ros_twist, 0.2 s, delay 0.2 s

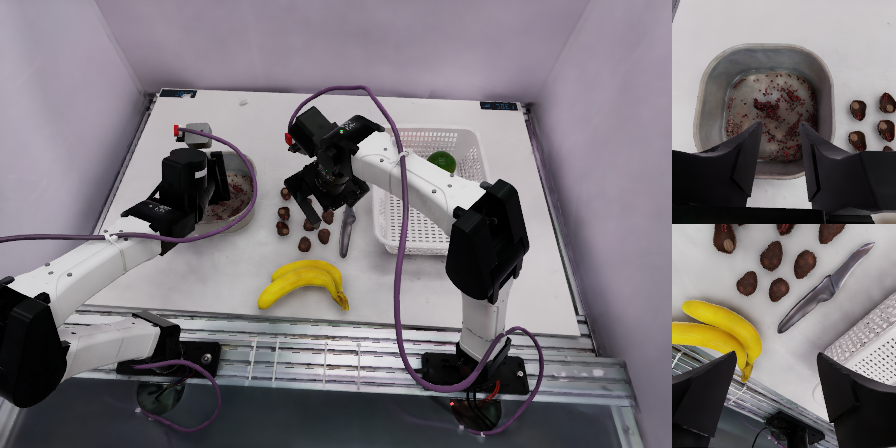R 278 -10 144, 26 22 -94, 63 -77 -1, 83. L 343 249 154, 89 12 -44, 13 -99 -1, 42. Camera -164 -49 821, 52 3 -85, 5 -100 -1

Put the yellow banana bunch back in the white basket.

right_twist: {linear: {x: -0.031, y: 0.019, z: -0.004}, angular: {x: -0.02, y: 0.07, z: 0.34}}
right_gripper: {position: 0.084}
left_twist: {linear: {x: -0.043, y: 0.071, z: 0.025}, angular: {x: -0.02, y: -0.08, z: -0.05}}
left_gripper: {position: 0.043}
